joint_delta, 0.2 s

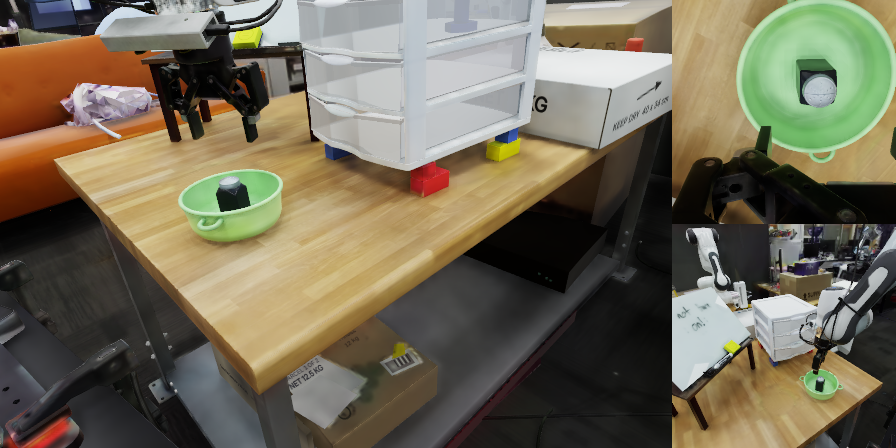R joints 8 13 -4 -142 6 158 -20, 495 33 129, 7 3 -100, -30 95 1, 88. Camera 105 -477 321, 67 55 -49, 59 -80 -9

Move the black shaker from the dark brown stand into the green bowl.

R514485485489471487530500
